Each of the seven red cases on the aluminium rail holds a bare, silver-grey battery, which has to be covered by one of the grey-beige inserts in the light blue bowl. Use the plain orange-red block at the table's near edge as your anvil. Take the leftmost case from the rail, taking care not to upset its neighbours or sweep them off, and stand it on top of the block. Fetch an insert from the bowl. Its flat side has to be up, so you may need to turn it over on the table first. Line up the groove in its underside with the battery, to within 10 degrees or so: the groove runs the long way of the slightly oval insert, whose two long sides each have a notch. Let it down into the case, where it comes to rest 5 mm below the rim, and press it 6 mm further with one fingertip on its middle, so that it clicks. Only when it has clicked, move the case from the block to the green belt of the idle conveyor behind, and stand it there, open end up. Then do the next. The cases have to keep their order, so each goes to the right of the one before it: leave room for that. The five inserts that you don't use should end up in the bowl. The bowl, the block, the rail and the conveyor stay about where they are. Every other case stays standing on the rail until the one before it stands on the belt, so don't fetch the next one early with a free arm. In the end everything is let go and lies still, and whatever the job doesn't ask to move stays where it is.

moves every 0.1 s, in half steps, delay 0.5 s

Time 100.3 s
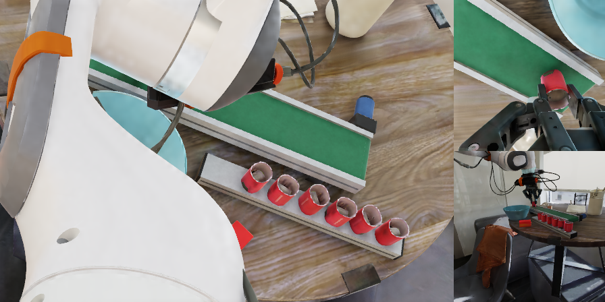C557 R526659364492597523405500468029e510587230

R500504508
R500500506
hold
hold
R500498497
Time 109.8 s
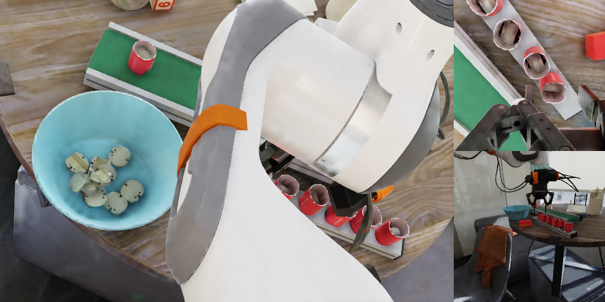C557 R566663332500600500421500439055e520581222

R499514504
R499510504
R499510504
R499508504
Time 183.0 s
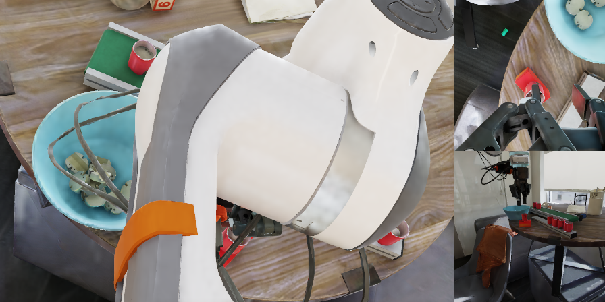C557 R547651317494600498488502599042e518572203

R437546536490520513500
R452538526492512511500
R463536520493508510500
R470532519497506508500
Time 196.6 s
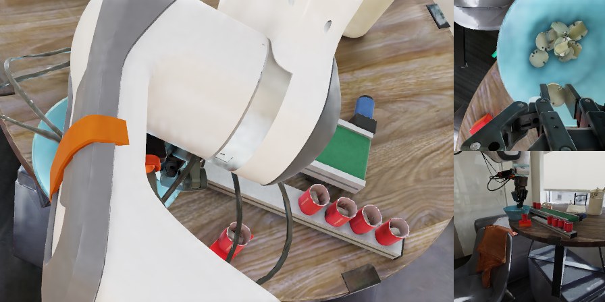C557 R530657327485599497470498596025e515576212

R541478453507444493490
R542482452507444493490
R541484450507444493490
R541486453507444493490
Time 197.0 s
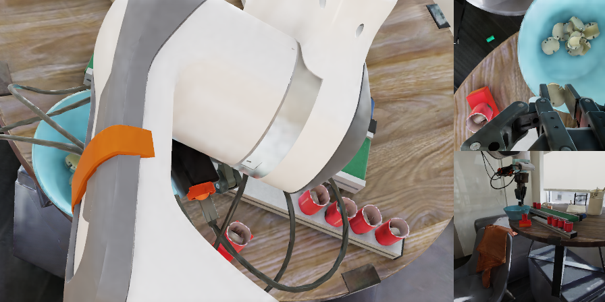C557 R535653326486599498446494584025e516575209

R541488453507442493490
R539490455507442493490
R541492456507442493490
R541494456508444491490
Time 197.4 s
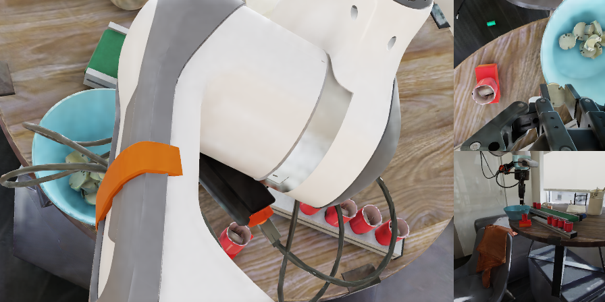C557 R540651323487599499425491566025e517574207

R539496457508444491490
R538498459510446493490
R538500462510450493490
R538502464510454493490
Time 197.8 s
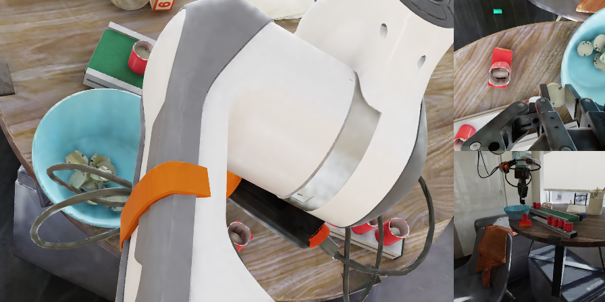C557 R545650320488599499410490543025e518573204

R535504467508460491490
R532506467508464491490
R530508470507470490490
R528510472506476491490
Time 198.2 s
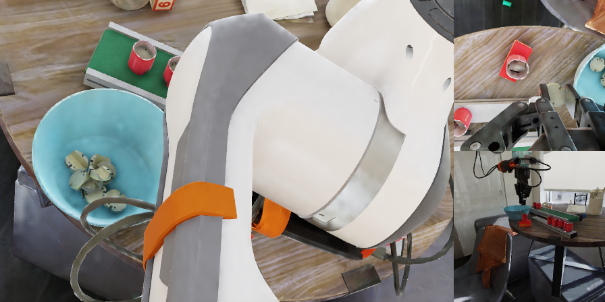C557 R549650316489599499402489518025e519572202

R525514472506482491490
R523514474506486491490
R521512476504490493490
R515512479504492493490
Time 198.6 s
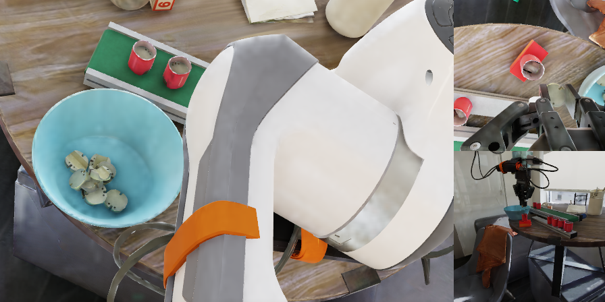C557 R553651314490599500401490500025e520572201

R514512480504494493490
R513508482506496494490
R511506483504496493490
R511504483504496493490
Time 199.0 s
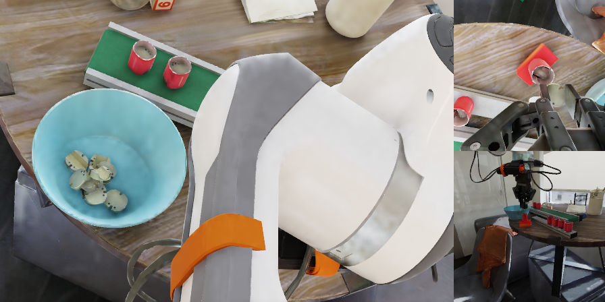C557 R555654313490600500401490494025e520572200

R510502482504496493490
R508498483504496493490
R508496483503496494490
R510494484503496494490
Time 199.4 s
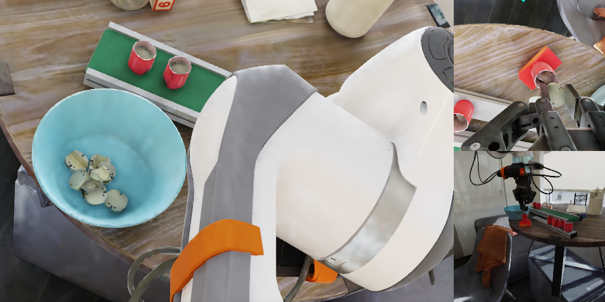C557 R556656312491600500401491493025e520572200

R510494484504496493490
R510494484504496493490
R507494484504496496490
R501496487
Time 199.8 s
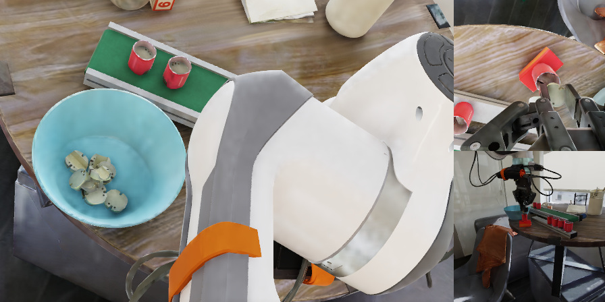C557 R556657312491600500401491493025e520572200

R500498492
hold
hold
R501502504
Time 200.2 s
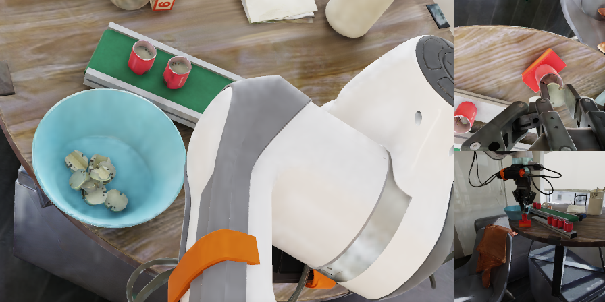C557 R557657311493600501401493492025e520571198

R501502504
R503502506
R503502506
R503502506
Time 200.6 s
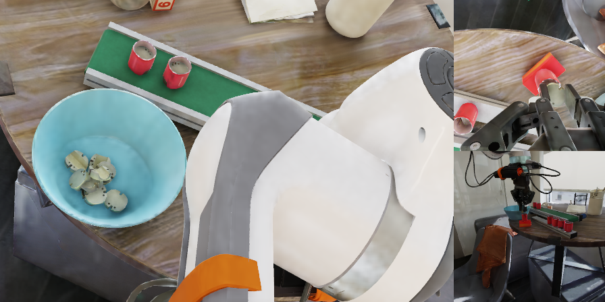C557 R557656309493600502401493491025e520571196

R501502504
R501502504
R501500504
R501500504
R501498504
R501498504
R501496504
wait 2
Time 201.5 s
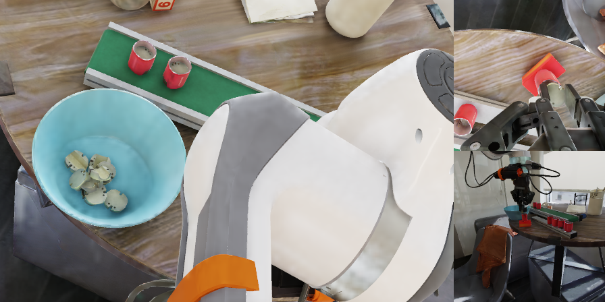C557 R557657310493600502401493491025e520571196

hold
hold
hold
R499506496499496501490
R499512496499492501490
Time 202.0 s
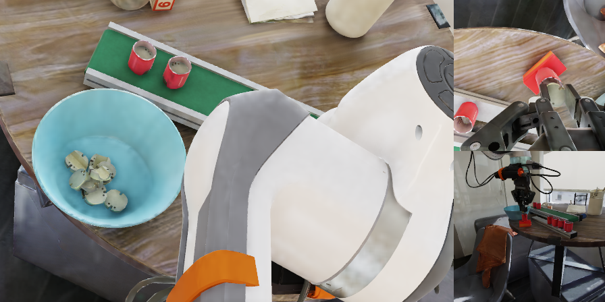C557 R557656310493600502401494491025e520571197

R499512496499494501490
R499510496
R499506496
R499502496
R497500497
R497500497
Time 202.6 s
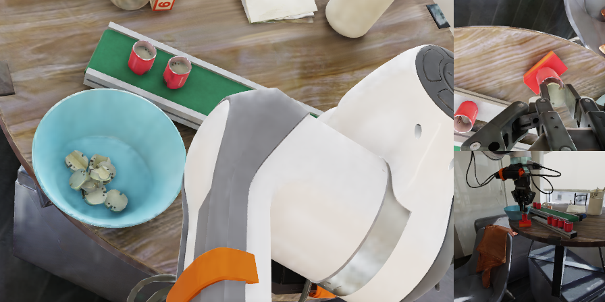C557 R557657310493600502401494489025e520571197

R497500497
R497500497
R497500497
R497500497
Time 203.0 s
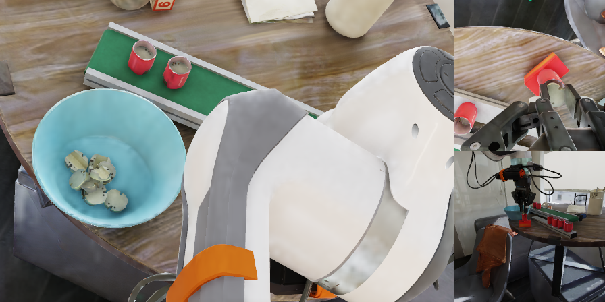C557 R558658310493600501401494488025e520571198

R497500497
R496500499
R496500499
R496500499
R497500497
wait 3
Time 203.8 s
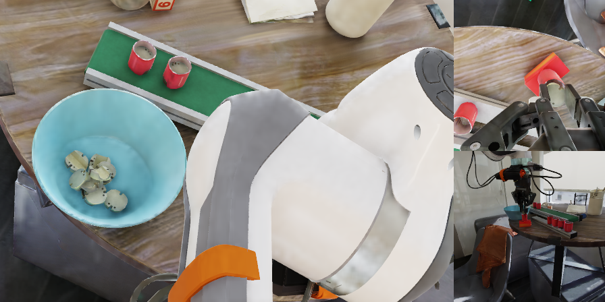C557 R558658310493600502401493488025e520571197

hold
hold
R499502499
R499506499
R499506499
R500504500
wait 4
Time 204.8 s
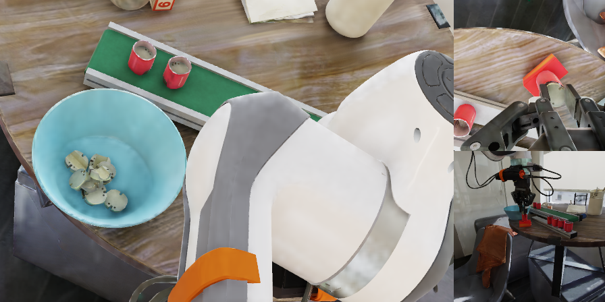C557 R557658310493600501401493488025e520571197

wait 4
R501502501
R504504499
R504502499
hold
hold
hold
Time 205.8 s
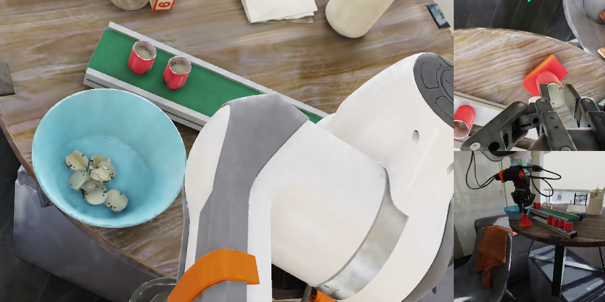C557 R557659310493600502401493488025e520571197

hold
R500504500
R499508501
R499508501
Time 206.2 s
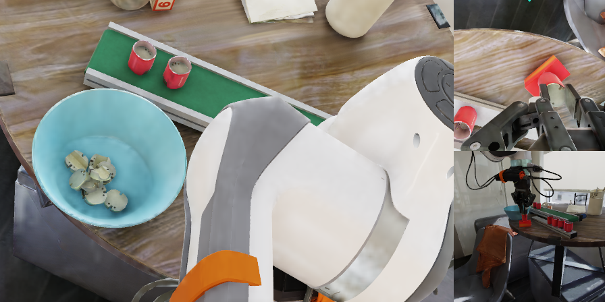C557 R558659309493600502401493488025e520571197

R500506500
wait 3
R500500500500498500517
R500500500500498500517
R500500500500500500517
